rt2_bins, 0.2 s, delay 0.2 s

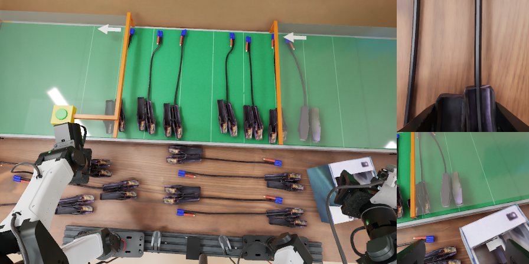R 193 -370 281, 75 -16 -64, -21 -98 0, 67. L 224 369 35, 0 33 -95, 100 2 1, 46. Camera 145 3 858, 25 -1 -97, 3 -100 2

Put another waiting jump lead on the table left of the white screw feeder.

0 128 128 128 128 128 128 76 128 128 124 128 128 128 175
